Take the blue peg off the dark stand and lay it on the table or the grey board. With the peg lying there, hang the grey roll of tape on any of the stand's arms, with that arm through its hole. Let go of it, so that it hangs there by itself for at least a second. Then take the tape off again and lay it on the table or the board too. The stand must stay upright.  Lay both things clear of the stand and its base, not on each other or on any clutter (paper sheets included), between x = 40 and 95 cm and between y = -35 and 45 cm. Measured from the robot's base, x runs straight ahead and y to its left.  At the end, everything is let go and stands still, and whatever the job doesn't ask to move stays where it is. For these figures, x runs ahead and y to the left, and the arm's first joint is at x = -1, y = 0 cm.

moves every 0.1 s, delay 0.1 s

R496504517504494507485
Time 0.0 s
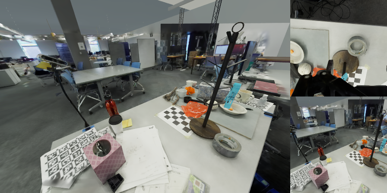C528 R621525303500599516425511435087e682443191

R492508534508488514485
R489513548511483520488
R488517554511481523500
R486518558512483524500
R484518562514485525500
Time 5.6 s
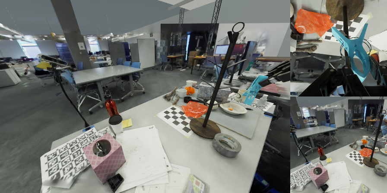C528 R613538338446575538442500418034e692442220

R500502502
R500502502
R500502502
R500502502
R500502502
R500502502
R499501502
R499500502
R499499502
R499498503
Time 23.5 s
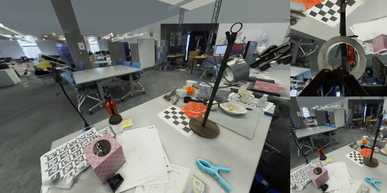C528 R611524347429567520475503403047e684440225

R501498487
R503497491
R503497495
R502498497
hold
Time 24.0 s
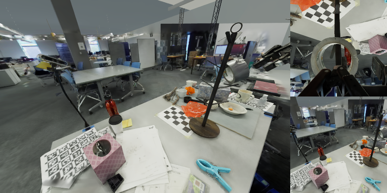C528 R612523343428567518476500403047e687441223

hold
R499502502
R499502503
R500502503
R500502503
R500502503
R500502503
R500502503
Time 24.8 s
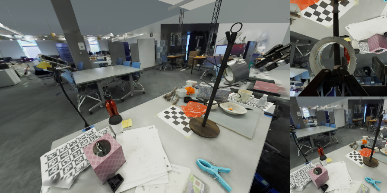C528 R612523342428567518476500403047e688441222

R500501503
R500500503
R500499503
R500498503
R499498503
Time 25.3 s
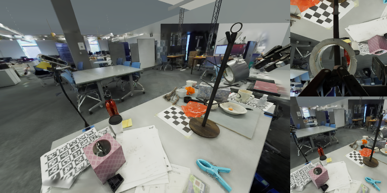C528 R612524343429568518476500403047e687441222

R499498502
hold
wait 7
R488506504500499504500
R476512507501498507500
R467517509502497507500
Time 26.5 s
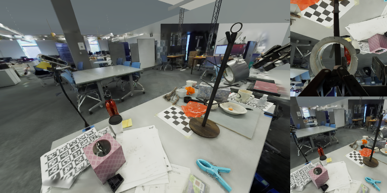C528 R609524343426565517476498403047e686441224

R466520511503497504500
R473516510503498501500
R480512509503498499500
R488508508503499498500
R492505507503499499500
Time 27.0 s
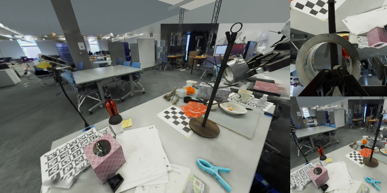C528 R598529345423562516478497403046e680440231

R497503505503499499486
R500502504503499500486
R501501502503499500490
R502501502
R502501501502499500469
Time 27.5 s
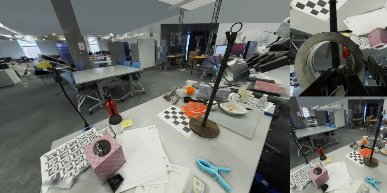C528 R597530346424563516477498403032e677440232

R502501501502499500468
R501501501502499500472
R500501500501499500481
R500496499501500500485
R499490499500500500485
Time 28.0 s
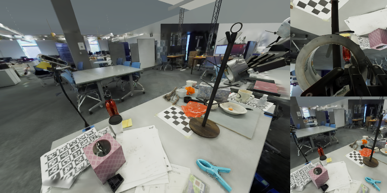C528 R597530347424563517478500402016e677440232

R507484498500500501485
R515479497
R527473495
R536469492
R542466489
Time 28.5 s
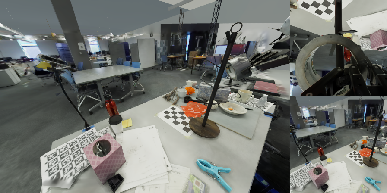C528 R602527348425564518478502403016e680440230

R545466486498499502490
R545466484498499502490
R544467483
R529475484
R516482486
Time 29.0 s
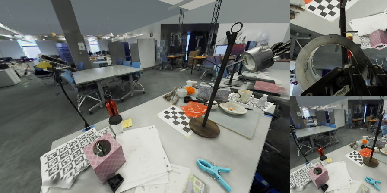C528 R619518347424562519478502403016e689442223

R505488488
R500493488
R499495489497500499490
R500496489497500499490
R501496491
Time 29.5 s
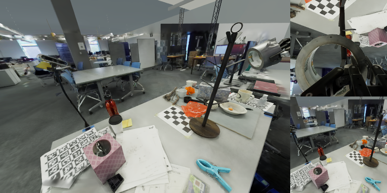C528 R619516345424562518478501402016e692442221

R502497493
R502498495
R502499497
hold
hold
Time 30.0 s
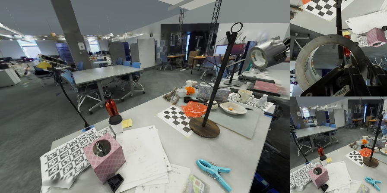C528 R620515344424562517478500402016e693443219

hold
R499501502
R499501502
R499501502
R500501502
R500501502
R500501502
R500501502
R500523489498499489490
R501546475495499479490
R502565463493499471490
R503575458493500467490
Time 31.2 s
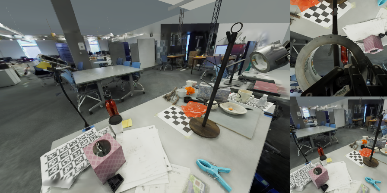C528 R620521339430570514480499402016e691442218

R502579459493500466490
R502580461494500466490
R497580466494500468490
R493580470495500470490
R485581475495500472490
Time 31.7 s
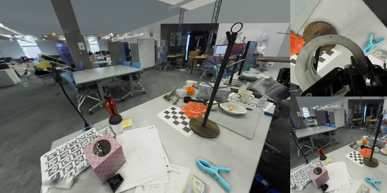C528 R618551321469595503482497402016e676439219

R480582480496500473490
R475583484496500473490
R471584486496500474490
R468585488495499474490
R466584491496499474490
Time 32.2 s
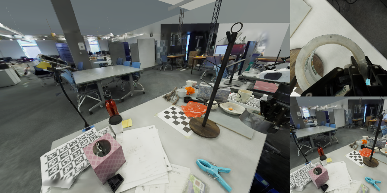C528 R609580309501600495483496402016e652441232

R467582496496499475490
R469580497497499475490
R479573502498500482490
R488565506499501488490
R496548510499501494490
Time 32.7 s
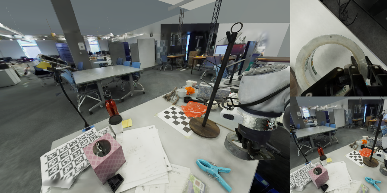C528 R599605304525596491484495401016e626452245

R500532512
R499516510
R498506508
R498505505
R499505503
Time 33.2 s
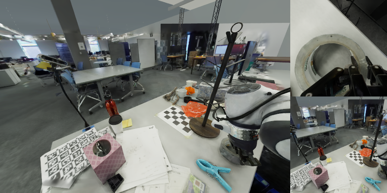C528 R598615306530595491484496401016e618459249

R499505502
R499505502
R499505502
R499504502
R500504501
R500504500
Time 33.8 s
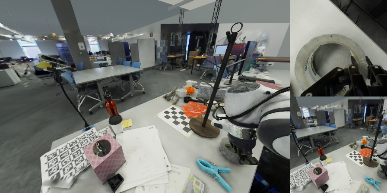C528 R598615306528595491482496402016e618460250

R501504500
R501504500
R501504500
R501504500
R501504500
R501504500
R501504500
R501504500500499500531
R501503500500499500531
R501503500500499500530
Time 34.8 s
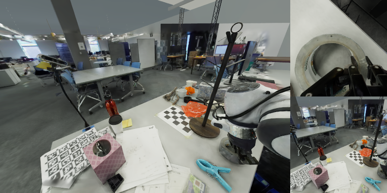C528 R598615306528596491482496402021e618460250

R500501499500499500521
R499481498500499500512
R498462497
R500445487502500507540
R504431477503500512540
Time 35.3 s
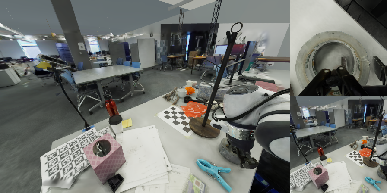C528 R597615307527596492482497402049e619459250

R511419461506500521537
R516412448508499528528
R517431450506499523519
R517453457503499516510
R513474468501499509500
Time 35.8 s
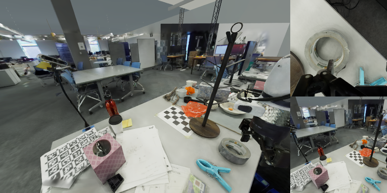C528 R597593301506600499482500402087e639444238

R509488480500499505500
R507495487
R506497490
R504496492
R502495494
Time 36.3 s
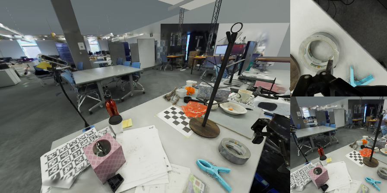C528 R599589296501600500483500401088e648440232

R500495496
R499496498
R499499499
hold
hold
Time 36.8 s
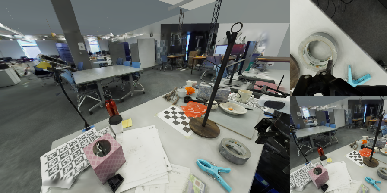C528 R600588294499600500483500401088e650439231

hold
hold
hold
hold
hold
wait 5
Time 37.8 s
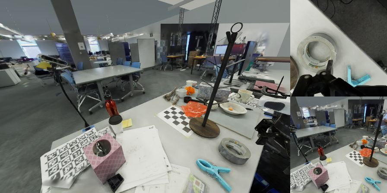C528 R600588294499600500483499401088e650439231

R498499502
R498499502
R499499501
hold
hold
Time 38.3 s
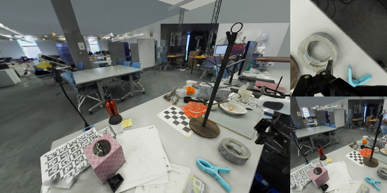C528 R600588295499600500483500401088e650439231

hold
hold
hold
hold
hold
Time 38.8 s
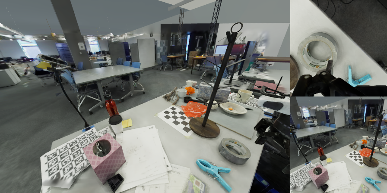C528 R600588294500600500483500401088e650439231

hold
hold
hold
hold
hold
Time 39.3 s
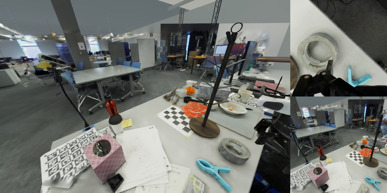C528 R600588294500600500483499401088e650439231

hold
hold
hold
hold
hold
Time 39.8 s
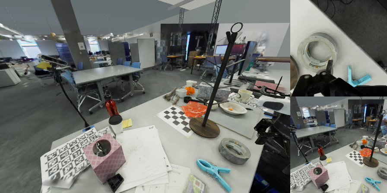C528 R600588294500600500483499401088e650439231

done
